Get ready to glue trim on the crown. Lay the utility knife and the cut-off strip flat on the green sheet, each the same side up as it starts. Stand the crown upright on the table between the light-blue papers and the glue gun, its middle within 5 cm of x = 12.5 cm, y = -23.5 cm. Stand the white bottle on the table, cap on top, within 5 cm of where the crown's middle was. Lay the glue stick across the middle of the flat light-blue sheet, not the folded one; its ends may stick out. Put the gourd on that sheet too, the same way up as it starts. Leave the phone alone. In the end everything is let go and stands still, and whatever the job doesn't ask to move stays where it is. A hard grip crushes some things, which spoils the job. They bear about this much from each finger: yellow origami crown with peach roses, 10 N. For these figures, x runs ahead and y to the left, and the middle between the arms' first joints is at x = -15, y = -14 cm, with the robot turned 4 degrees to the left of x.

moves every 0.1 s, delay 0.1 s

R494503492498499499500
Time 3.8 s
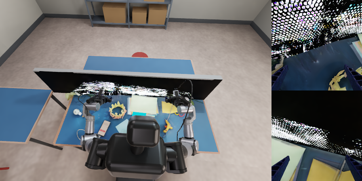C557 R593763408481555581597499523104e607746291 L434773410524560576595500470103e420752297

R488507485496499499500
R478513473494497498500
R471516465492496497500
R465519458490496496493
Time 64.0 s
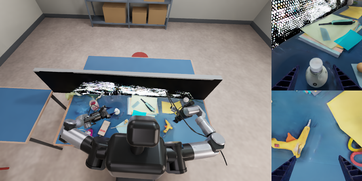C557 R605792361475595518559500581080e630707287 L452790380576532556559500419064e394710304

L491464493501501499513
L495471495500501499508
L499484498
L500494500
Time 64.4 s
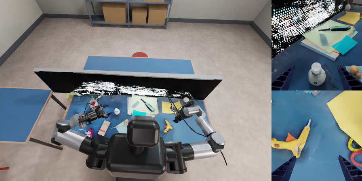C557 R605792361475595518559500581080e630707287 L448778377577532556559500419079e390699300

L502498501
L502497501
L502497501
L502498501
L501498501
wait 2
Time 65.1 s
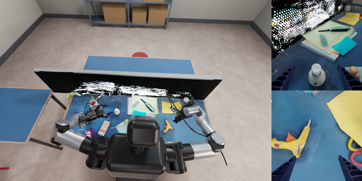C557 R605792361475595518559500581080e630707287 L448777377577531556559500419079e390698299

hold
hold
hold
hold
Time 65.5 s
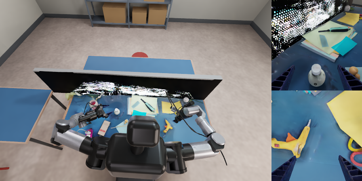C557 R605792361475595518559500581080e630707287 L448777377577531556559500419079e390698299

hold
hold
hold
hold
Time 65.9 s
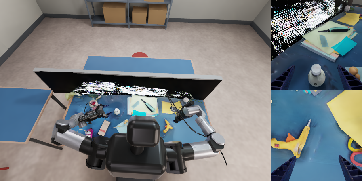C557 R605792361475595518559500581080e630707287 L448777377577531556559500419079e390698299

hold
hold
hold
hold
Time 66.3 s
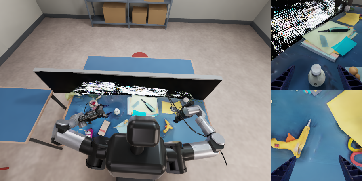C557 R605792361475595518559500581080e630707287 L448777377577531556559500419079e390698299

done
